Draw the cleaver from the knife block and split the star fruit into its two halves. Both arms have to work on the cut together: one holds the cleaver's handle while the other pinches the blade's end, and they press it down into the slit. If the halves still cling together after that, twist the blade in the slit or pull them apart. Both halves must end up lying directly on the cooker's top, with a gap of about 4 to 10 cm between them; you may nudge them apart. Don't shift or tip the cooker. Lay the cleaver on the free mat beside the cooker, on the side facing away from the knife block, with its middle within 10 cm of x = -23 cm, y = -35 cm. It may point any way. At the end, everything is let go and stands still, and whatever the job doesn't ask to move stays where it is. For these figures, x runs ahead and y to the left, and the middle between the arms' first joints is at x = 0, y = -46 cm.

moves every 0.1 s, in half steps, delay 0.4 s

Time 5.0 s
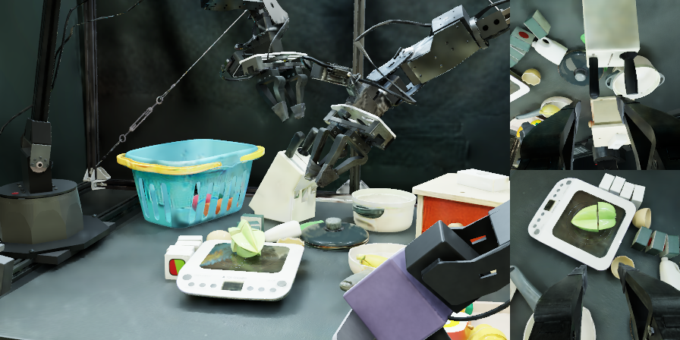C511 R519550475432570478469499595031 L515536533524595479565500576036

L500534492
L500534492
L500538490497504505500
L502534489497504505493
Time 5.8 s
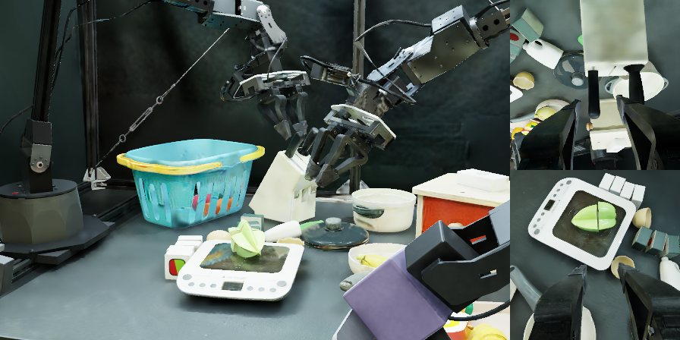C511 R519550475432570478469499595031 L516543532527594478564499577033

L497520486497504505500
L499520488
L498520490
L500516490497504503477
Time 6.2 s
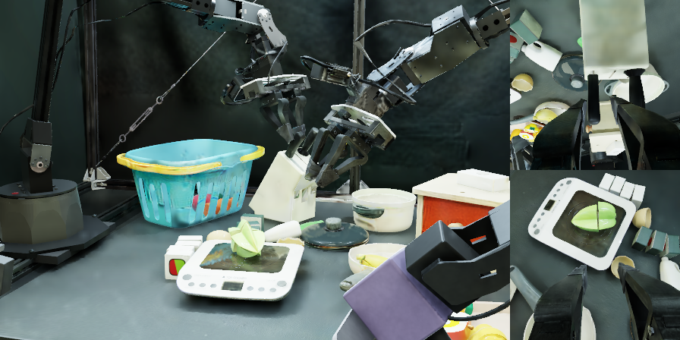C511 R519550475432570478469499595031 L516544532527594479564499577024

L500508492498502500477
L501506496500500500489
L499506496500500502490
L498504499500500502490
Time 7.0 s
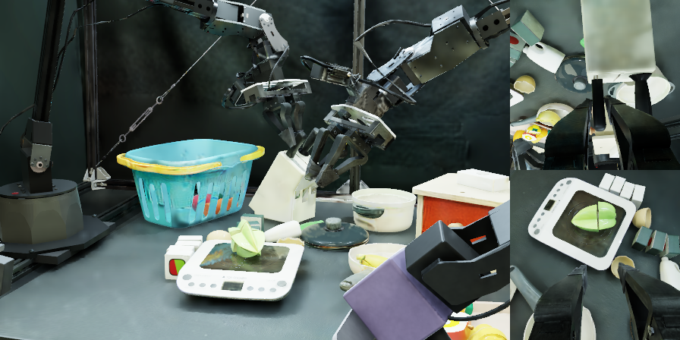C511 R519550475432570478469499595031 L516546531526594477565500576012

L498504499
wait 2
L498504499
L501496498
L505490495
L515464486
L528440481
L539418474
L544406471
L545400473
L544400471
L536406469505506495490
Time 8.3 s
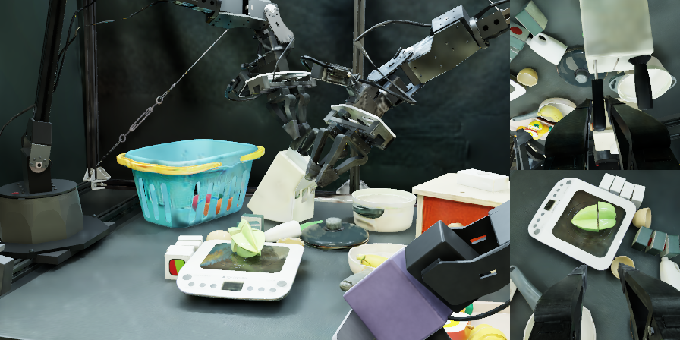C511 R519550475432570478469499595031 L520539528524594477565502576012

L525416469509512494490
L499440463519526491490
L473460457526538490490
L449472451534548486490
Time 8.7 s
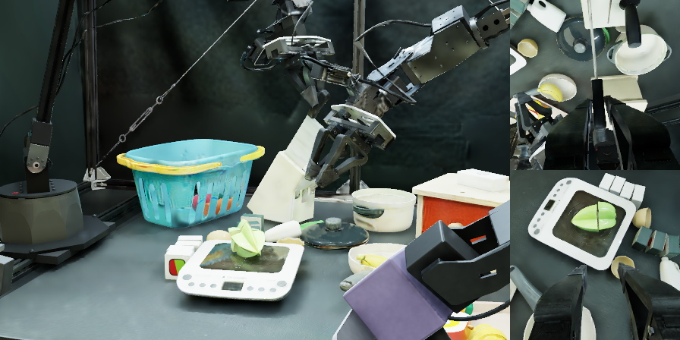C511 R519550475432570478469499595031 L526526523524594477566502575012

L434482446536554485490
L420496443536556487490
L416504442536556489490
L414512441536556489490
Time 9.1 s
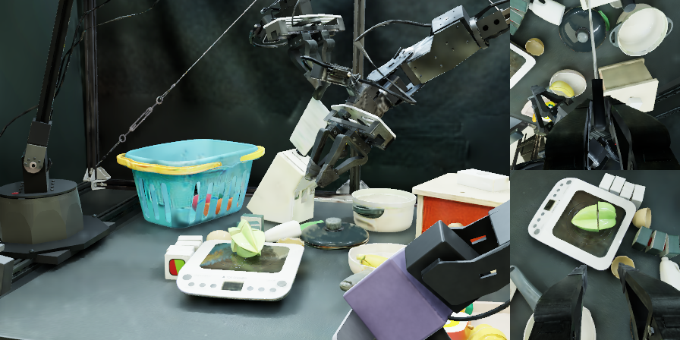C511 R519550475432570478469499595031 L524518514523596485581490558012

L414520441535558492490
L415524438533558492490
L418530442533558492490
L424532442533560492490
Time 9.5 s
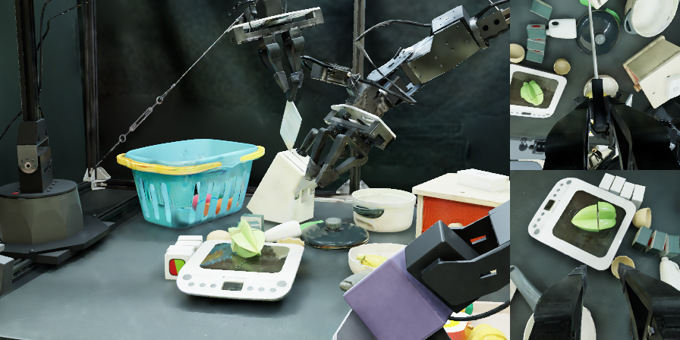C511 R519550475432570478469499595031 L509520503525597496595476522012

L428536441534562494490
L436536441534560494490
L443536442534560494490
L451540442534562494490
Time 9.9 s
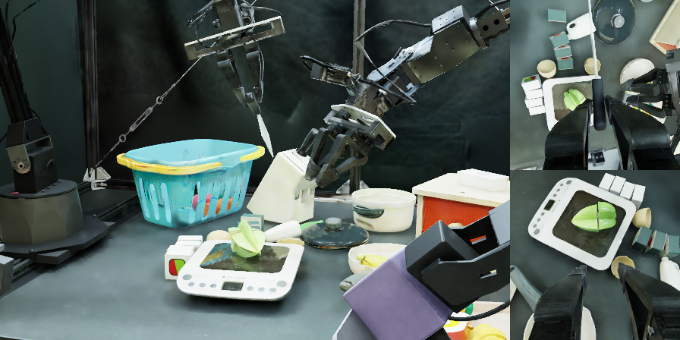C511 R519550475432570478469499595031 L494525492530595505594472481012

L457542442534562494490
L469544442535562494490
L477544440535560494490
L492544440535558494490
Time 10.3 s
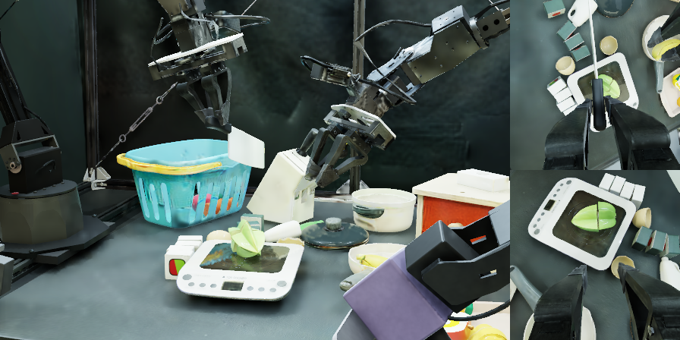C511 R519550475432570478469499595031 L483532480535593511578477442012

L500546442535554494490
L506536457528540495490
L509526471522528497490
L510514489512514497490
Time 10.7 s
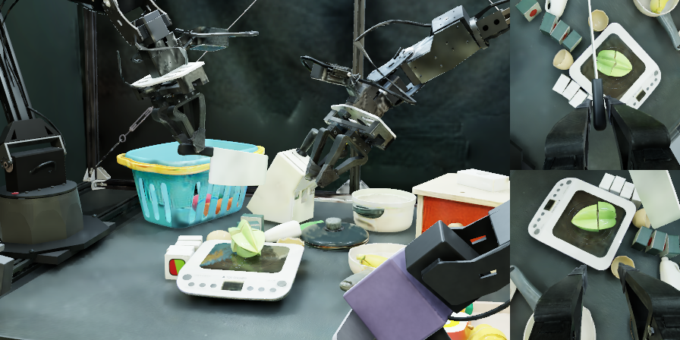C511 R519550475432570478469499595031 L478540469543589514551489414012

L508508498508506498490
L506504501
L504502501
L505502503
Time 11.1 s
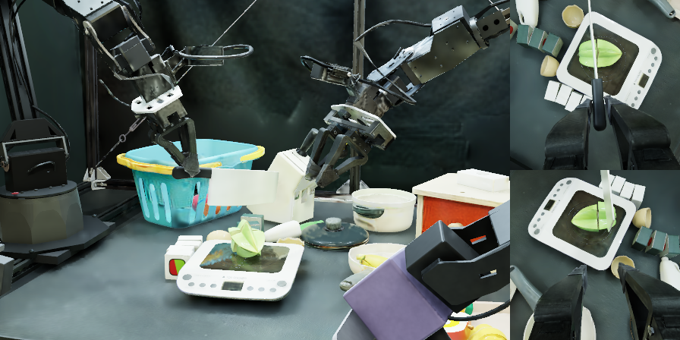C511 R519550475432570478469499595031 L478544463548586516533499406012

L504502501
L504502501
hold
hold
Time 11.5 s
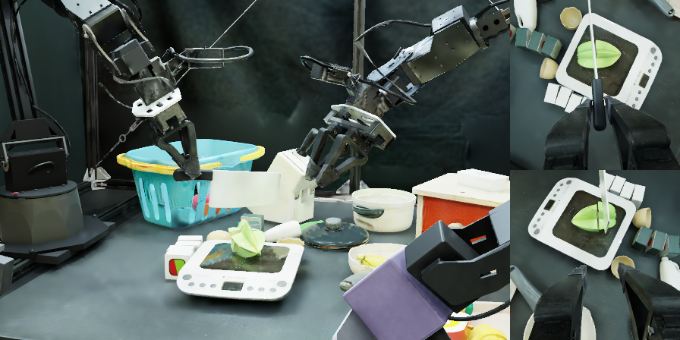C511 R519550475432570478469499595031 L478545463549586517532500405012

hold
hold
hold
hold
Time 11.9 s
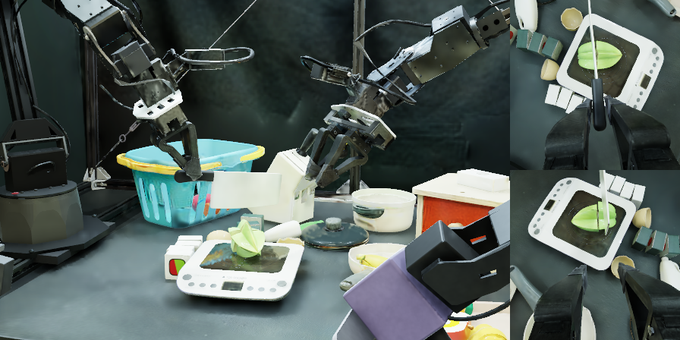C511 R519550475432570478468499595031 L479545463549586517532501405012

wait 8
R491504498501500496500 L502502500
R482508494502500491500 L504506499
R471512492505500486495 L508510498500502500490
R467514490507498486495 L508510500
R467514491505498486500 L509512504
R472514494505498488500 L508510506
R475512498504498491500 L504510507502500500490
R481508498503498495500 L501508506
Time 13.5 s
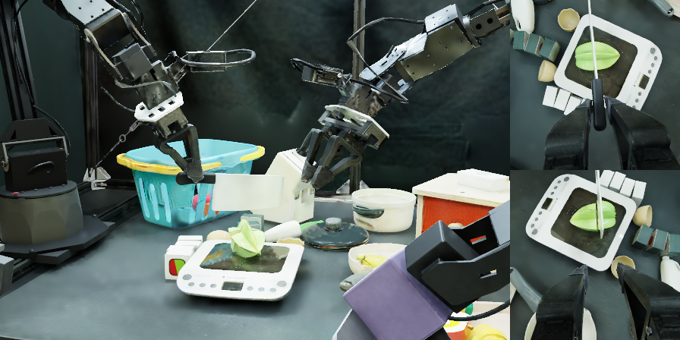C511 R516551474437575480469500595026 L480546462549586516530501405012

R483508498503500495500 L502510508
R481508498502500493500 L502512508
R478508495502500493500 L502512508
R482508494503500495500 L502510508
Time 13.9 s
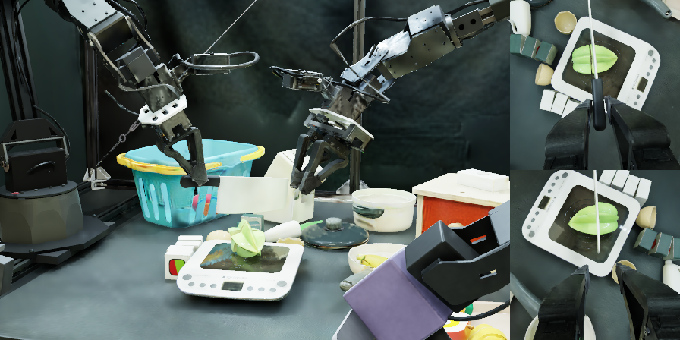C511 R513553473442579481468500595026 L481547462550585516530501404012

R487504497 L500508508
R490500500 L498508509
R490500502 L498506509
R490500502 L498506509
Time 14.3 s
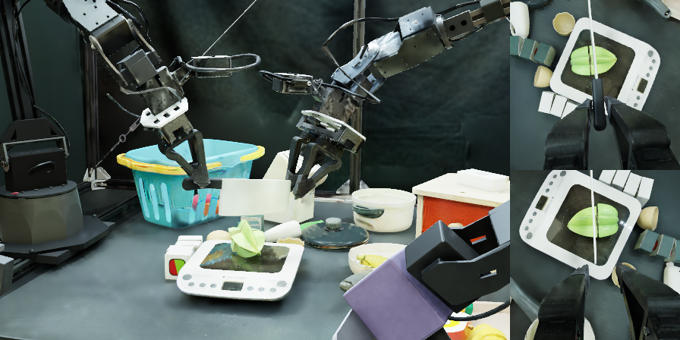C511 R511554472445581482469500595026 L482548461550585516529501404012

R492502502 L499504506
R494500501 L499504504
hold
hold
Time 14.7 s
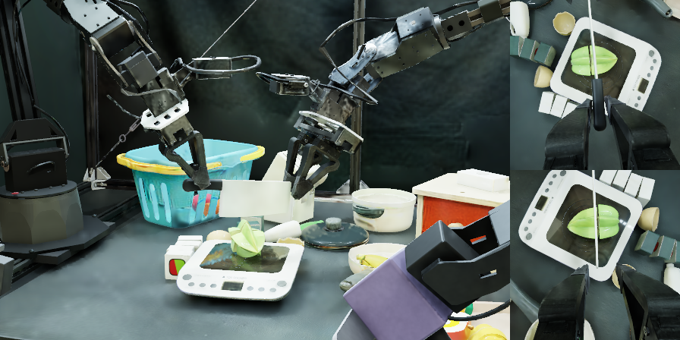C511 R511554472445582483469499595026 L482548462550585516529501404012

hold
hold
hold
R498500500
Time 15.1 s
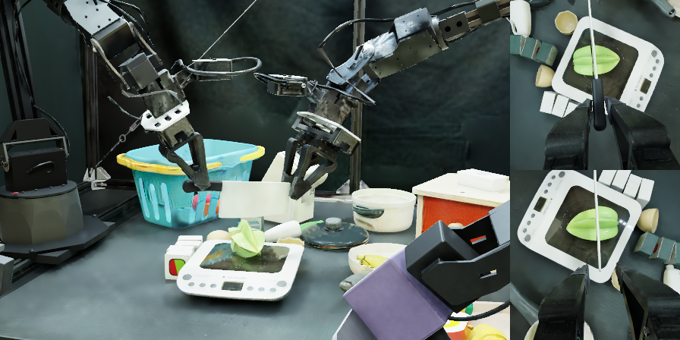C511 R510555472445582483469499595026 L482548462550585517530501405012

R498504500 L499502502
R496508499500500500495 L500504500
R493510496500500500495 L500506500
R492514494500500498495 L500508500
R490512494 L500508500
R491512496 L498510500
R491512496 L500510502
R494510499 L500510500
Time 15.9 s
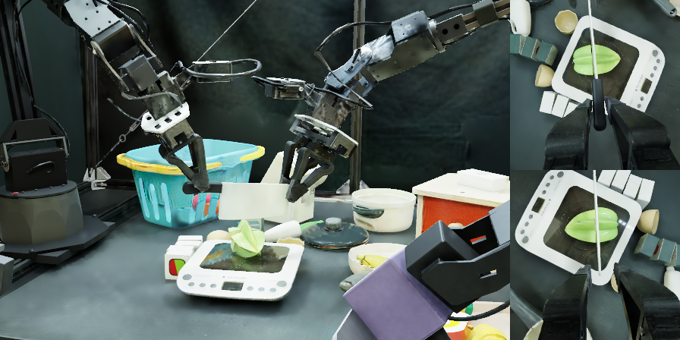C511 R509556472445582483469499595021 L482549462550585517530501405012

R493506498 L500510500
R496502499500500502494 L500506500
R498500499499500502494
R500500498498500500483
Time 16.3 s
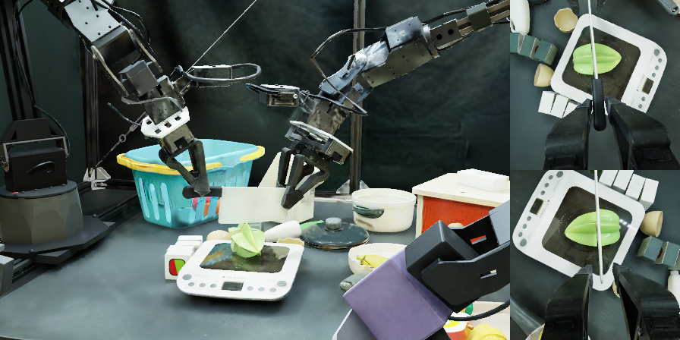C511 R508559471446582483469499595020 L481551462550585517530501405012

R502502500500500500486
hold
hold
hold
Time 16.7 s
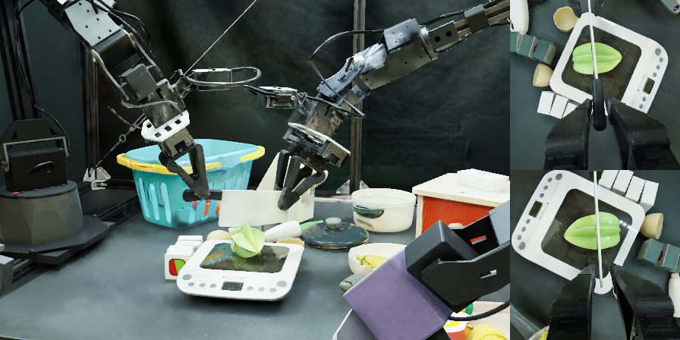C511 R507559471445582483469500595003 L481552463550585517530501405012

hold
hold
hold
hold
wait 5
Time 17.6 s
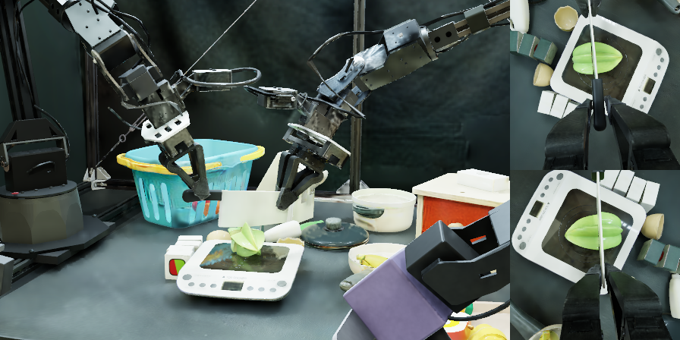C511 R507559471445582483469499595002 L481552463549585517530501405012

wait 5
R502506500 L502504500
R500512500 L500512500
R501524504 L500524500
R499534502 L500532500
R499530504 L499528502
R498528507 L497526505
R496528507 L496526507
R496526509 L496524509
R497524513 L495522512
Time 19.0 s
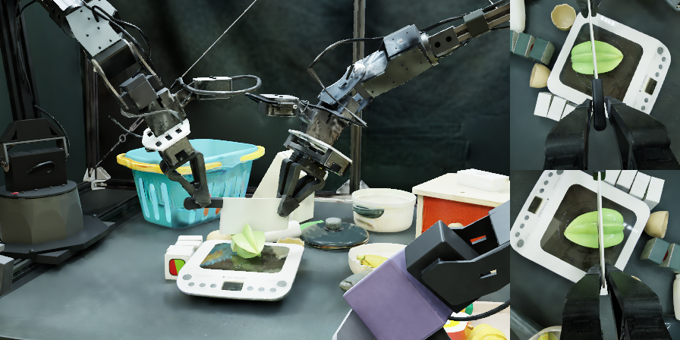C511 R507562471445582483468498595002 L482556462550585517530501404012

R496522515 L496518515
R494518518 L496516515
R496516515 L495514514
R494510516 L495510514
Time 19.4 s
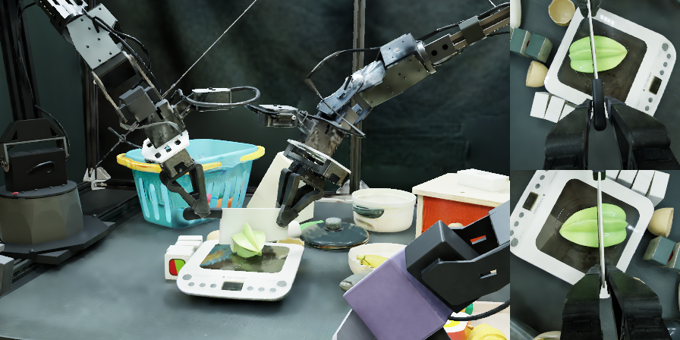C511 R507566471445582482468499595002 L481559463550585516529501404012

R494508516 L495506514
R495506514 L495506512
R497504511 L496502509
R496504509 L496502507
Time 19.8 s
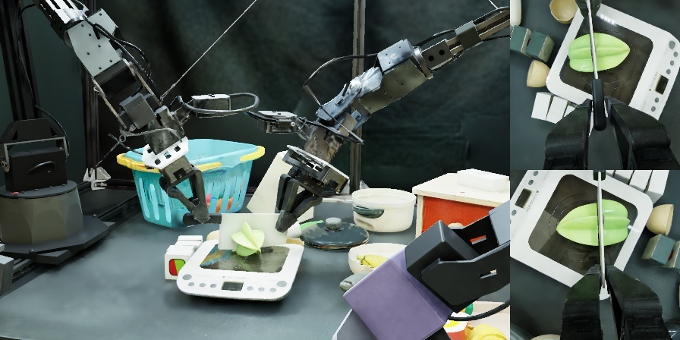C511 R506568472445582483468499595002 L481561464550585516529501404012

R496502509 L498500507
R496502509 L498500507
R498502509 L498500507
R497500505 L499500504
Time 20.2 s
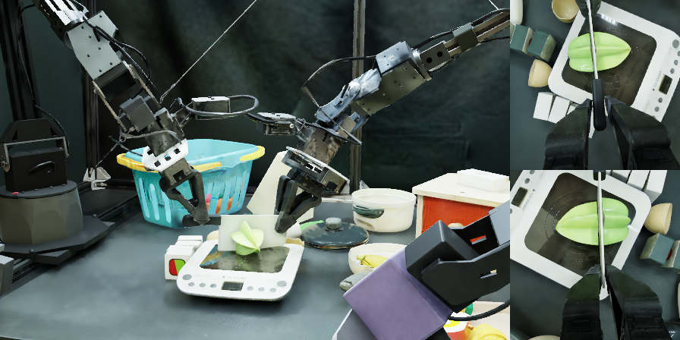C511 R506568473445582483468499595002 L481561465550585516529501404012

R499500504
R499500504
hold
R500502502498500499499 L500500502495500497490
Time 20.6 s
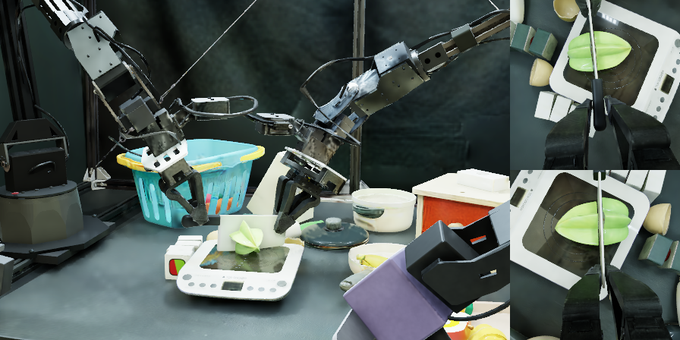C511 R506569474445582482468499595002 L480562466550585517529502404012

R500500500493500498499 L500500502493500496490
R500502498489500497499 L500498502488500495490
R500502498485500496499 L500500502484500494490
R502502500482500494499 L499502502480500494490
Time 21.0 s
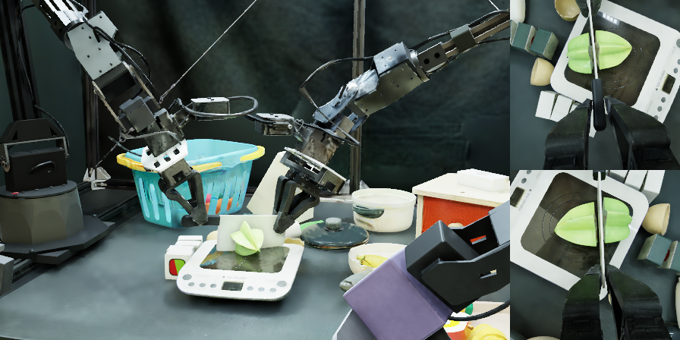C511 R506569474445582482468499595002 L480562466550585516530501404012

R500502500480500494499 L499502504480500494490
R500502498484500494499 L500500500484500494490
R501502498488500495499 L500502498489500497490
R501504496493500498499 L499502496493500498490
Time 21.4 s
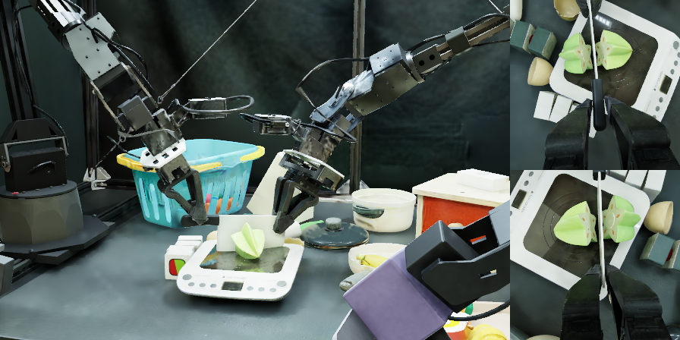C511 R506569474447581475469508595002 L480562467553585509530492405012

R501502496 L499502496
L499502496
R501502498
R499502496
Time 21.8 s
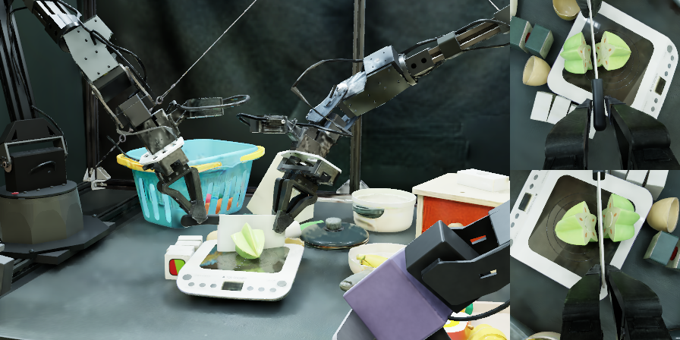C511 R506569474449580469469516594002 L480562467555584504530484406012

R501502496
hold
R499502496
R499502496
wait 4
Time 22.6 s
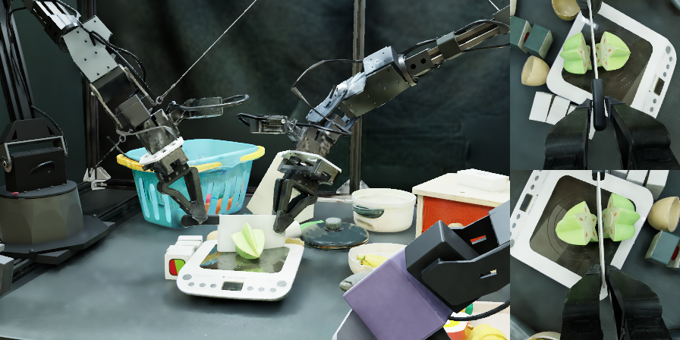C511 R506569474449580469469517594002 L480562467555583503530483406012

hold
hold
R500502498500500500521
R500502498500500500521
R500500498500500500514
L499502504
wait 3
R510484506502500500515 L500498498509502502490
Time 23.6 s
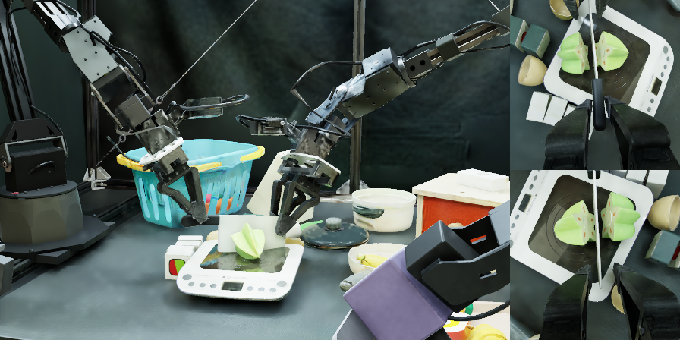C511 R506570474449580469470517594021 L480562467555583502530482406012

R517472510502500500515 L501496496515502504490
R528446514504500501508 L505494488520500507490
R535422518507500504500 L508492482522498507490
R536424520509500504500 L508490482520500506490
R535422516512500505500 L510490473511500503490
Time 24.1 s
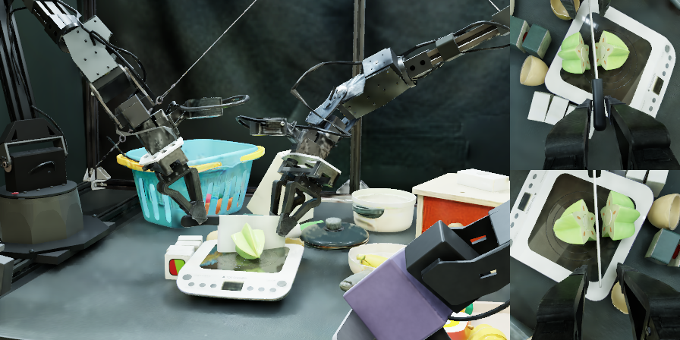C511 R507569474450581469470517594035 L480562467554584505529487405012

R533426510514500507500 L513490468
R531428507516500506500 L512492466
R526440506514500505500 L513492470
R517462504509500504500 L510494481
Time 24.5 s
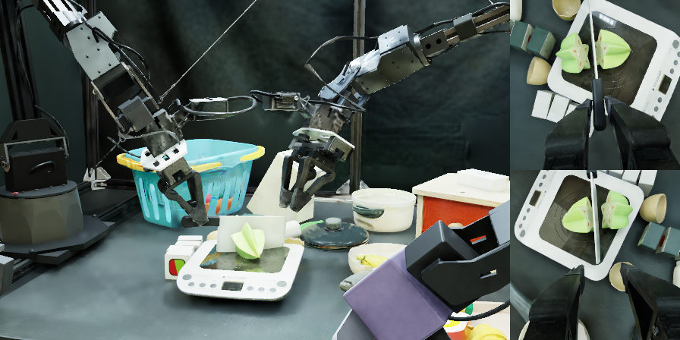C511 R512558477449581472469513594036 L481562464550585516530501405012

R515470503507500502500 L511494477
R515470501507500502500 L512492472
R513470503507500502500 L511492469
R513474501 L511490471
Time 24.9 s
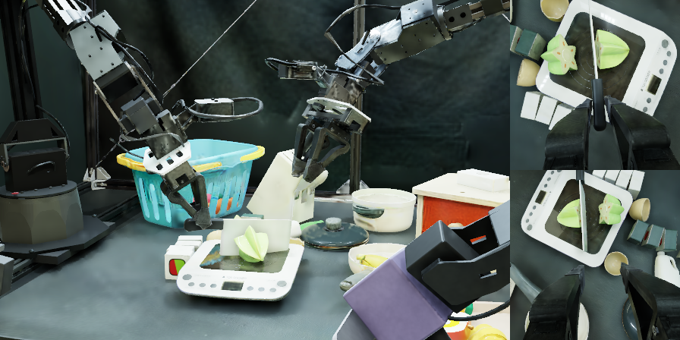C511 R516548478446582479469504595036 L482562460549585517529502404012

R510478500504500501500 L510492475
R508482498 L508490482
R506488499 L508492484
R504494499 L510490481
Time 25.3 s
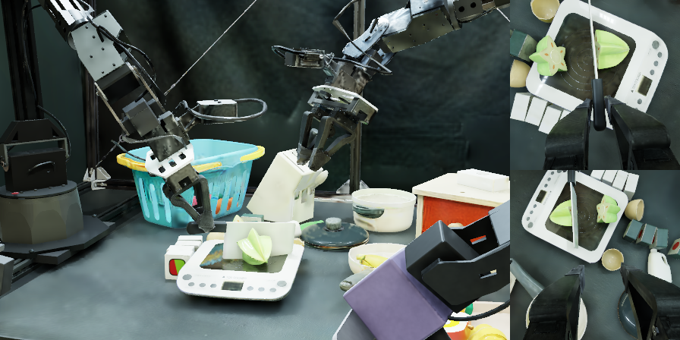C511 R517545479446582481468501595036 L483562456549585517529502404012

R504494499 L509490477
R504492499 L508490482
R504494499 L505490486
R504498499 L504492493
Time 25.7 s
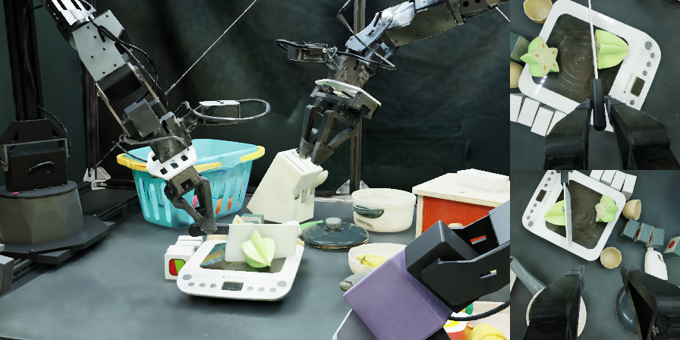C511 R518543479446582482468499595036 L484562454549585517530502404012

L504492493
L504492493
L502490493
L502492493
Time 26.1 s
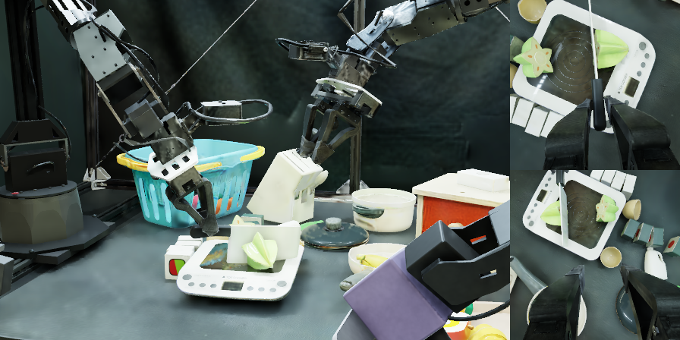C511 R518543479445582483468499595036 L485562453549585517529502404012

L503492495
L501496498
L500496500
L500496500
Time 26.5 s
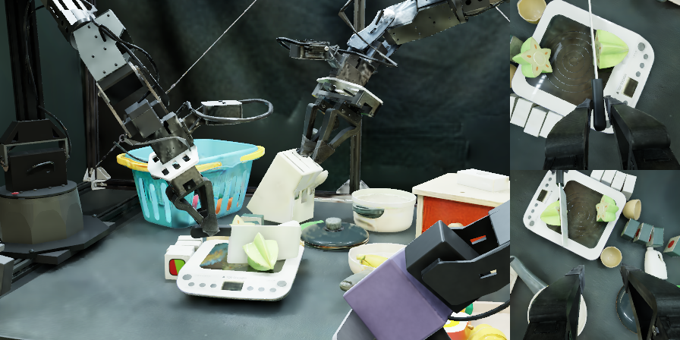C511 R518542479445582483468499595036 L485561452550585517530501405012

hold
hold
hold
hold
L499482502
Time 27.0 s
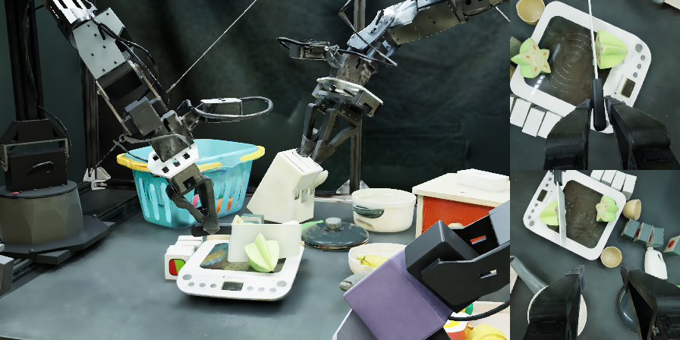C511 R518543479445582483468499595036 L485561452550585516530500405012

L499462504
L499430502502502500490
L497406503
L488426486513506501490
L482452469523512501490
L473484449533520500490
